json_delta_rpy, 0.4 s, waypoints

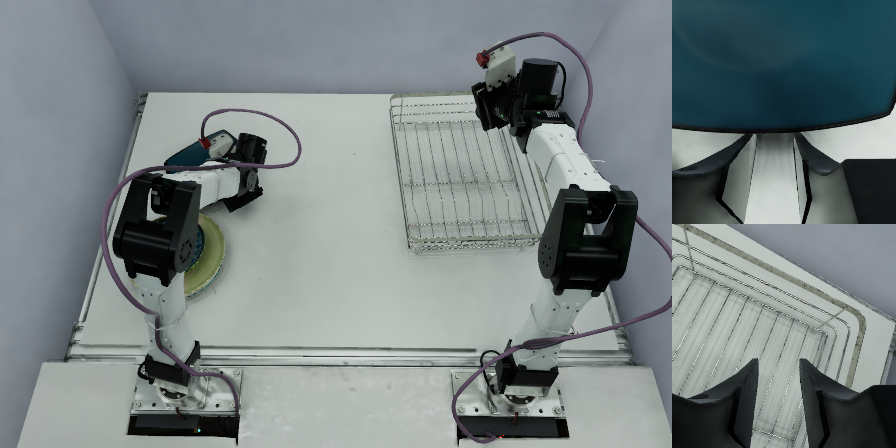R 558 -296 200, 83 24 -50, 40 -88 25, 32. L 432 257 18, 48 35 -80, 60 -80 1, 30. Camera -164 16 962, 49 1 -87, 1 -100 0

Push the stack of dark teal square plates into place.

{"right": {"position": {"x": 25.2, "y": -49.0, "z": -25.3}, "rotation": {"roll": 6.9, "pitch": 6.9, "yaw": -7.7}}, "left": {"position": {"x": 15.3, "y": 17.4, "z": -0.3}, "rotation": {"roll": 1.4, "pitch": 0.2, "yaw": -0.1}, "grip": 0.35}}
